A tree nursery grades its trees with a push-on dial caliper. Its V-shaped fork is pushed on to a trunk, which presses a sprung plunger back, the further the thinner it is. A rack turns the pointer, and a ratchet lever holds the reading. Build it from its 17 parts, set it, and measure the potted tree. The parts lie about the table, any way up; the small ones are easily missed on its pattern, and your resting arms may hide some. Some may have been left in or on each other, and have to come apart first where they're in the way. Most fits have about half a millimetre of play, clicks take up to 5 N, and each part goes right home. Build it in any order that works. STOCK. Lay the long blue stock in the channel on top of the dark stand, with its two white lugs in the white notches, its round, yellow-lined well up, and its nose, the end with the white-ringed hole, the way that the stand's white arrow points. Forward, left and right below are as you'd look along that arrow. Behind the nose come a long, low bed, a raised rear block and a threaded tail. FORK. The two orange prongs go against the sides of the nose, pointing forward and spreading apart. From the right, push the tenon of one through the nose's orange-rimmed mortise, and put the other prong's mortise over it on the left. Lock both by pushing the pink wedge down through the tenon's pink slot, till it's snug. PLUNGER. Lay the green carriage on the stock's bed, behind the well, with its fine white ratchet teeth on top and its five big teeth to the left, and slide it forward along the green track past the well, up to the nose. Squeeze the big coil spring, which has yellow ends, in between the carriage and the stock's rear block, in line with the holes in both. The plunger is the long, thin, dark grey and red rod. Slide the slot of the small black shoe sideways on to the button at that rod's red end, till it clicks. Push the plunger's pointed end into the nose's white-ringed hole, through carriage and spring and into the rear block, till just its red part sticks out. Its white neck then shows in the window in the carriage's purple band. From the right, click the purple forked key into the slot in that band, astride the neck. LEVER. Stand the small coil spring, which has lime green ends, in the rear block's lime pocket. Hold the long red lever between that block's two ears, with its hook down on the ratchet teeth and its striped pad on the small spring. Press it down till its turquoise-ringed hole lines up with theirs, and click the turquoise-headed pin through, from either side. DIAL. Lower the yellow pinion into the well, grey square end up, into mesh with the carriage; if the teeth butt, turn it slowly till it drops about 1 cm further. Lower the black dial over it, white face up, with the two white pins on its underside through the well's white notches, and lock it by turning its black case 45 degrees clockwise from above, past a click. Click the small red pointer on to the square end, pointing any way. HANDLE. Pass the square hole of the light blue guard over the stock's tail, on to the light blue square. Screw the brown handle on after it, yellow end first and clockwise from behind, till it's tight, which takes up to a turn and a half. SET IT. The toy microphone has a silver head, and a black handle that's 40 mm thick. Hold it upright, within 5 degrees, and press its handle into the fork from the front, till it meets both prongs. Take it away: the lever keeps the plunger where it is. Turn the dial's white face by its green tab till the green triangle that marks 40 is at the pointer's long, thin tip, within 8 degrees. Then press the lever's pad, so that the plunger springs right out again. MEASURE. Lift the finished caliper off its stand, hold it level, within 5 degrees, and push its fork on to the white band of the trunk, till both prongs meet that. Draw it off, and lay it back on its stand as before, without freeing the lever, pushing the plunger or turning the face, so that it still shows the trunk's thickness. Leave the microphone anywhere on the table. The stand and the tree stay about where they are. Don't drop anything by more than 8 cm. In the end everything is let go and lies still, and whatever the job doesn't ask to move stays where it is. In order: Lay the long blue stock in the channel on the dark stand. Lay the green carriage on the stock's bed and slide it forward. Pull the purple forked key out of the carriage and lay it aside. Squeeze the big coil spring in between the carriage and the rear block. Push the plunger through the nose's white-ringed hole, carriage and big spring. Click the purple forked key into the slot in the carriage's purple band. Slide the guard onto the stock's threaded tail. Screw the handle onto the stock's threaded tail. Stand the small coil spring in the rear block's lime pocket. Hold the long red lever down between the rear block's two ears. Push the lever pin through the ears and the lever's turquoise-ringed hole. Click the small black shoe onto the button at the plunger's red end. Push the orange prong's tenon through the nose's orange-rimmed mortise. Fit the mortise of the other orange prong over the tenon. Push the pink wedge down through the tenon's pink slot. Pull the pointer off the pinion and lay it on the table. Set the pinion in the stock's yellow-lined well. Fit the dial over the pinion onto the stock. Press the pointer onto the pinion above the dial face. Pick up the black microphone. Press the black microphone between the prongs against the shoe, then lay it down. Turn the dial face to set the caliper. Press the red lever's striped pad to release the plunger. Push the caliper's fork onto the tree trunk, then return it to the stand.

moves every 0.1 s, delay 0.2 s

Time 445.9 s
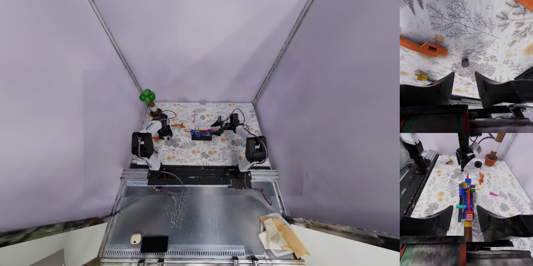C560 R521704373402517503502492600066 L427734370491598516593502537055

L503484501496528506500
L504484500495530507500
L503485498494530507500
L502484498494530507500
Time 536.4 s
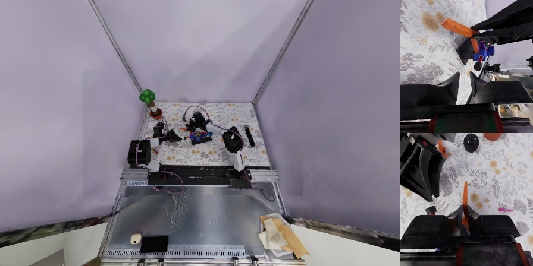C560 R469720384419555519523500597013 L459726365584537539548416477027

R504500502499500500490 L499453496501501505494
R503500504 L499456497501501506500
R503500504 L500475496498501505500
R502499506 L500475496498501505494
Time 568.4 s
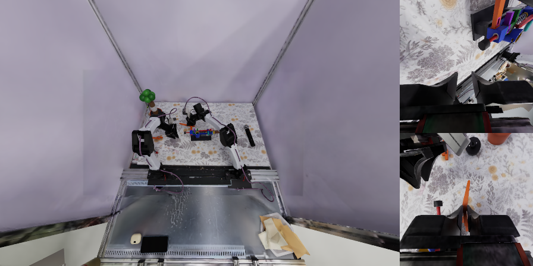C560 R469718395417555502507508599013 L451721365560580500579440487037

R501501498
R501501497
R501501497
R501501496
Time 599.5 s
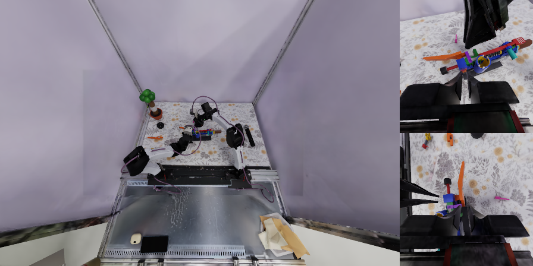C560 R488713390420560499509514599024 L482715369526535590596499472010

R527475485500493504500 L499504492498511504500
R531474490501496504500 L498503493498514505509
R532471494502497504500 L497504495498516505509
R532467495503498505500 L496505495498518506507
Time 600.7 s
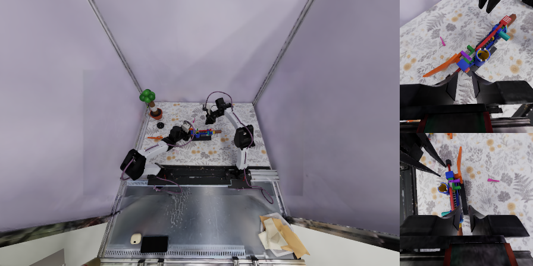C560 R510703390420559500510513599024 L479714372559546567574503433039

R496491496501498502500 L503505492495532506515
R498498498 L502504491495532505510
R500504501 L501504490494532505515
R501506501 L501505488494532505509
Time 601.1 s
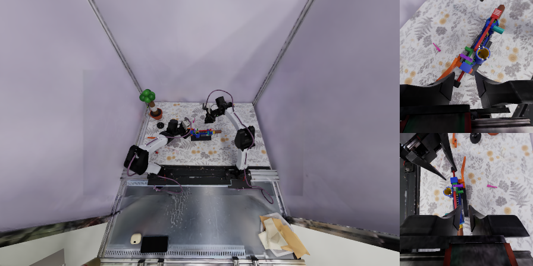C560 R508697389417556500506510599024 L478713376571551549555504417056

R501507501 L500505487493532505515
R501507502 L500506484492532505509
R501507502 L500503487493529503515
R501506502 L501501489494526502510
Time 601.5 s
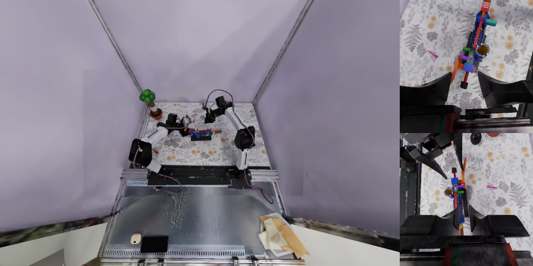C560 R508697389417555499506510599024 L478713379578556529532504405073

R500506502 L501501488494520501507
R500506502 L503503488495514500500
R501506502 L503505488494510499500
R501505501 L504506490495507498500
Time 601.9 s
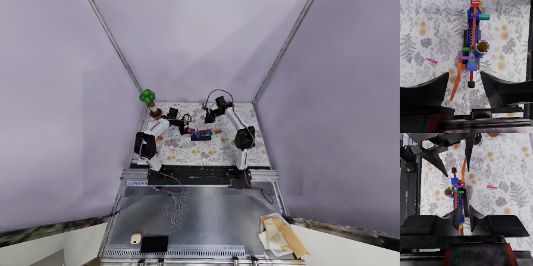C560 R508697389417555499506510599024 L478712381579560512512504401085

R501502501 L505505494495505497500
L506504496496504497500
L506502498496503497500
L506501497497503497500
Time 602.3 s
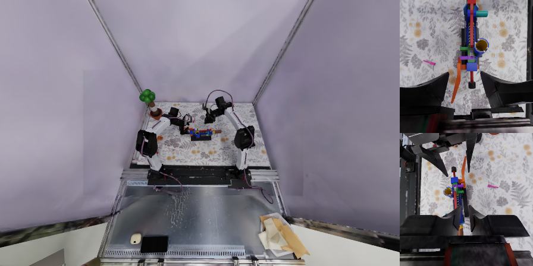C560 R508698389417556499506511599024 L478714382579561507508502400085

L505500495497503497500
L504500493497503497500
L504499493497503497500
L503499493497503497500
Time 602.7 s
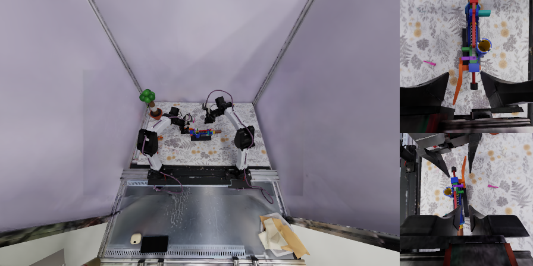C560 R508698389417556499506511599024 L479715383579561507507502400085

L504499493497503497500
L503499493497502497500
L502500494497502498500
L501500495
L500501497
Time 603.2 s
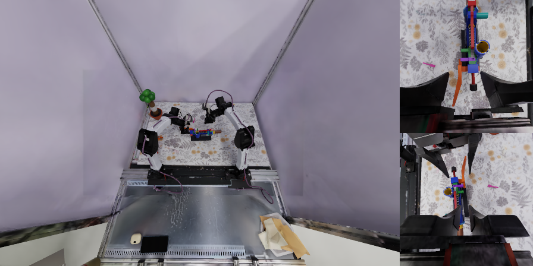C560 R508698389417556499506511599024 L479714382580559505506501400085

hold
hold
hold
hold
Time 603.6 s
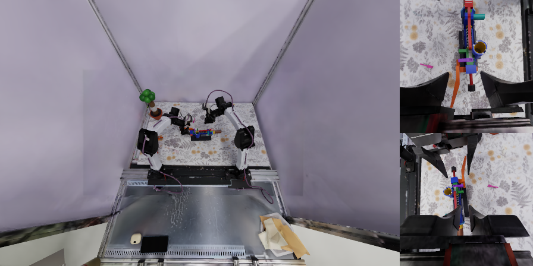C560 R508698389417556499506511599024 L480714381581559503504499400085

L501503502501499500492
L503506502502499500492
L504509501502499500488
L504512500501499501493
L504515497499499501495
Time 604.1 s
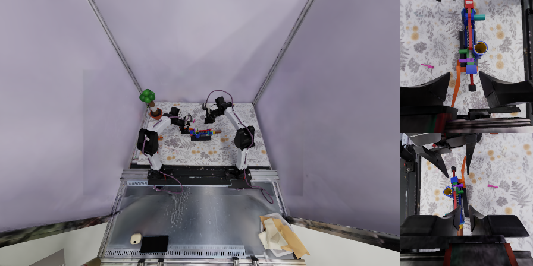C560 R508698389417556499506511599024 L480714382581558504504500400077

L505515494
L506517493497499502500
L507519491497500502500
L506519491497500503500
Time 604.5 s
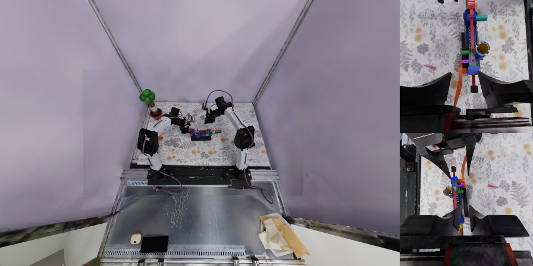C560 R508698389417556499506511599024 L481714383582557505505502400072

L505519491496500503500
L503519490496499504500
L502519491496499504500
L502519491496499504500
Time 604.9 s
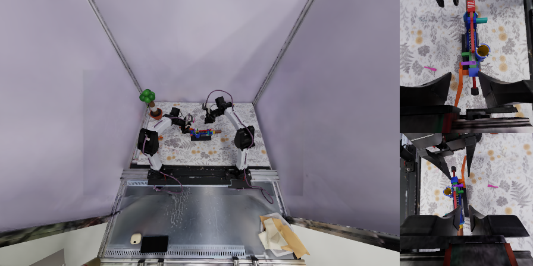C560 R508698389417556499506511599024 L482714383583556505504503400071

L501519491496499504500
L501519491496499504500
L501518491496500505500
L500518491497500505500
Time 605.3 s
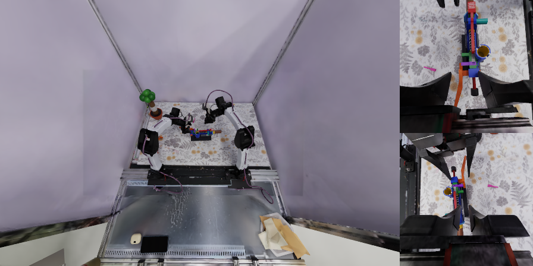C560 R508698389417556499506511599024 L482714383583556505505502400071

L500518491497500505500
L500518491497500505500
L500518491497500505500
L500518491496500505500
L500500500500500500500
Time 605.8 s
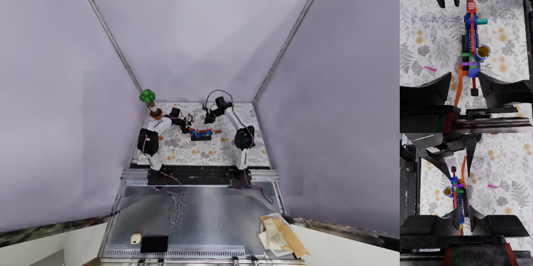C560 R508698389417556499506511599024 L482714383583555506505502400071

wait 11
L499500497499500501500
L498500494497500502500
L498500493497499503500
L500499491497500504505
L502497490497500505505
L502496490497500505500
L500497491496500504500
L498495495498499503500
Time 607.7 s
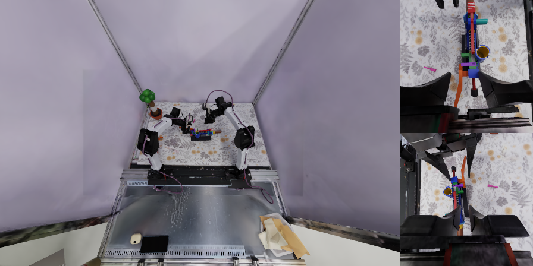C560 R508698389417556499506511599024 L483715382582557505504502400075

L496492503
L496491506
L497490506
L498489506
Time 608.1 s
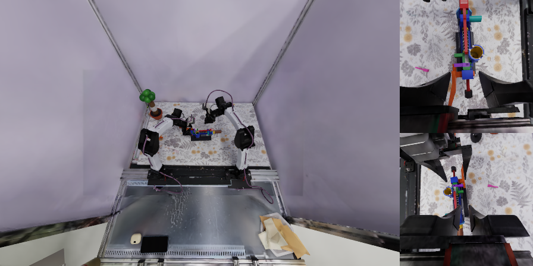C560 R508698389417556499506511599024 L483716379580560501503497400075

L498490506
L498491505
L498494503
L499495501
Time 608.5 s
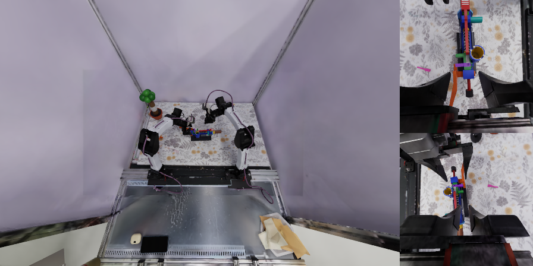C560 R508698389417556499506511599024 L483715379580560502504499400075

L499496501
L499496501
L499496500
L500496500
L500497500
hold
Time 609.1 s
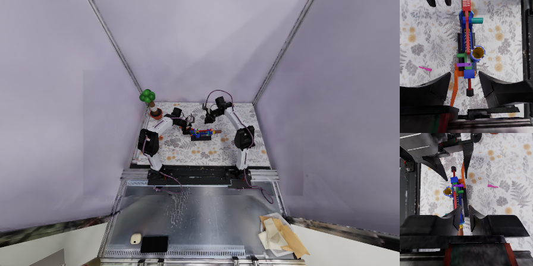C560 R508698389417556499506511599024 L483714380580560503504499400075

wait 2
L500503501
L500505502
L500507502
L500510502
L500513502
L500516502500500499500
L500519501
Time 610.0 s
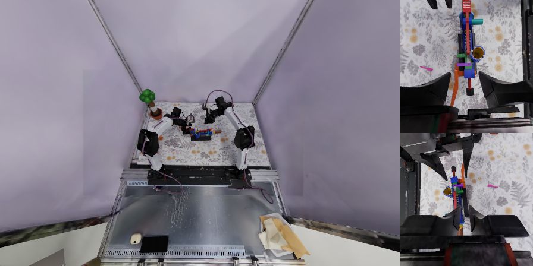C560 R508698389417556499506511599024 L483714380580560504504500400075

L499523498
L499523496497500501500
L500520496497501501500
L500517497497501501500
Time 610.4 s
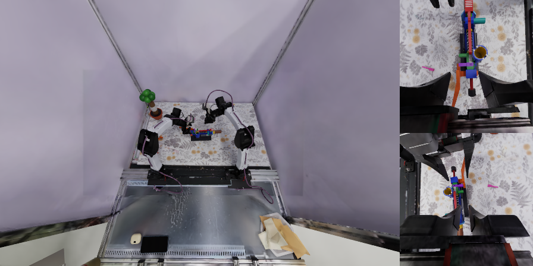C560 R508698389417556499506511599024 L483715381581559505505502400075

L500517497497501501500
L500517497497501501500
L500517497497501501500
L500516496497501501500
L500513496
L500507498
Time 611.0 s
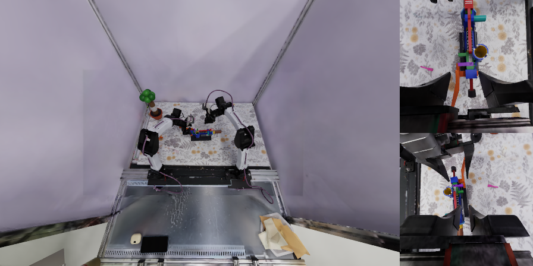C560 R508698389417556499506511599024 L483717381580559504505501400075

hold
hold
hold
hold
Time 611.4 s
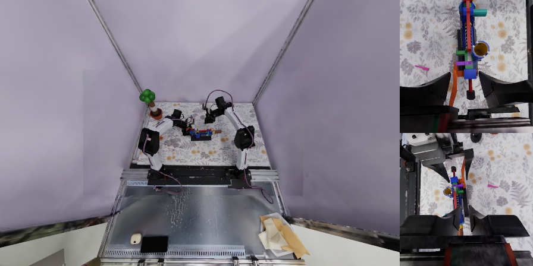C560 R508698389417556499506511599024 L483719380580560503505499400075

hold
L500499499500500499481
L500499499500500499481
L500499499500500499486
hold
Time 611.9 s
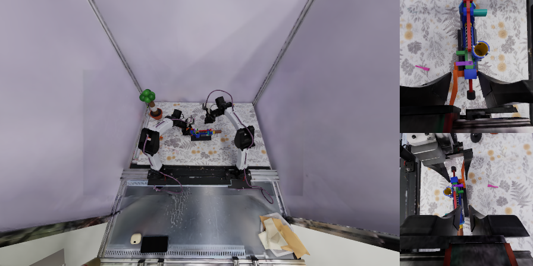C560 R508698389417556499506511599024 L483720380580560503505499400064

L501498500
hold
L501498499500500500493
L502498497500500500493
L502498496500500500488
L500498497501499500492
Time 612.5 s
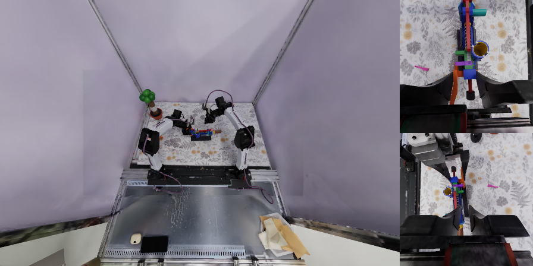C560 R508698389417556499506511599024 L483720380580560503504499400055

L500498496501499500460
L500498496502499501460
L500498498502499502461
L500498500502499502462
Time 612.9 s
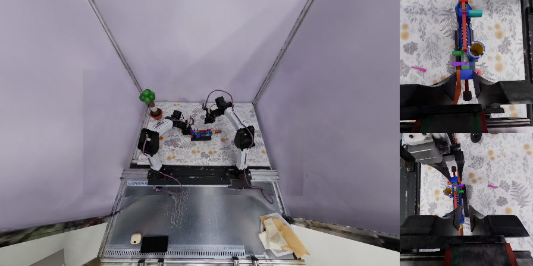C560 R508698389417556499506511599024 L483720378581558501504497400040

L500498500501499502462
hold
hold
hold
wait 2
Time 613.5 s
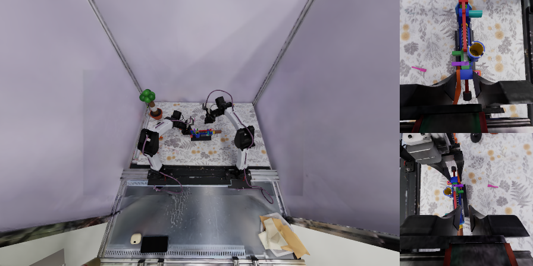C560 R508698389417556499506511599024 L483720378581558502504498400040

hold
hold
hold
hold
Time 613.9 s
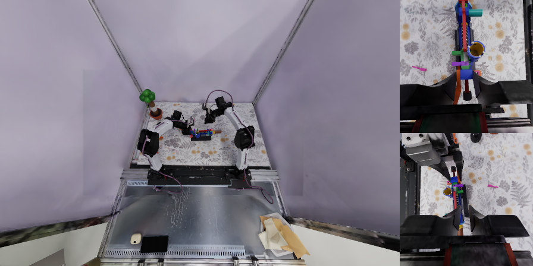C560 R508698389417556499506511599024 L483720378580560503504499400040

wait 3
L499499499500500500514
L499500498499500500514
L498495497498500501513
L499490495
L500481497
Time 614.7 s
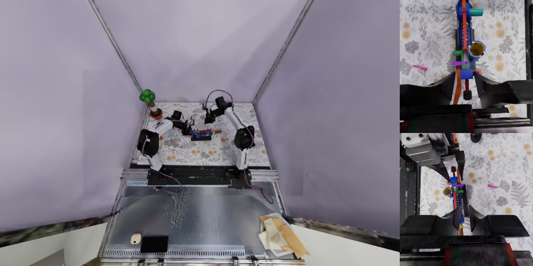C560 R508698389417556499506511599024 L483720378580560504505499400051

L502471501501501498500
L503474502501502498500
L502483499
L502493497
